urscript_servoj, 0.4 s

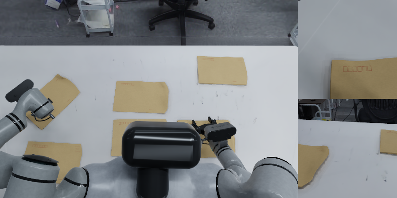R joints -48 122 -111 -117 -137 -32 135, 294 -210 49, 79 18 -59, 22 -98 0, 64. L joints -17 -71 124 98 -29 -73 -94, 350 467 48, 35 40 -84, 75 -66 0, 46. Camera -49 7 944, 45 1 -89, 1 -100 0
servoj([-0.8310, 2.1251, -1.9392, -2.0376, -2.3968, -0.5515, 2.3646]) # right
rq_move(0) # right
servoj([-0.2937, -1.2328, 2.1699, 1.7119, -0.5053, -1.2662, -1.6333]) # left
rq_move(71) # left

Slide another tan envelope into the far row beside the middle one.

servoj([-0.4759, 2.0308, -1.7783, -1.9064, -2.4059, -0.6213, 2.5565]) # right
servoj([-0.2123, -1.0727, 2.1438, 1.6837, -0.7609, -1.0270, -1.3357]) # left
